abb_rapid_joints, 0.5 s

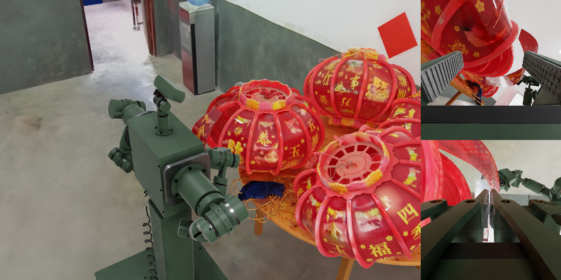R joints 108 -130 45 106 16 -92 -29, 321 160 209, 12 88 -46, -99 9 -9, 2. L joints -71 -78 65 -65 -143 105 72, 361 403 86, 54 -64 55, -75 -7 65, 83. Torso joints 55. Base. Head 0 34. Camera -433 -1133 1298, 43 71 -56, 86 -52 0
T_ROB_R: MoveAbsJ [108.2,-129.9,45.0,106.2,16.3,-91.5,-28.7], vmax, fine, tool0;
T_ROB_R: g_MoveTo 1.9;
T_ROB_L: MoveAbsJ [-70.6,-78.4,64.7,-65.1,-143.2,105.4,71.7], vmax, fine, tool0;
T_ROB_L: g_MoveTo 83.2;
Set_torso [54.8];
Set_base [0.0,0.0,0.0];
Set_head [0.0,33.7];

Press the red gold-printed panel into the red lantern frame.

T_ROB_R: MoveAbsJ [108.2,-130.1,45.1,106.2,16.2,-91.6,-28.8], vmax, fine, tool0;
T_ROB_R: g_MoveTo 0.0;
T_ROB_L: MoveAbsJ [-70.6,-78.5,64.5,-65.4,-143.1,105.4,71.5], vmax, fine, tool0;
T_ROB_L: g_MoveTo 84.8;
Set_torso [49.3];
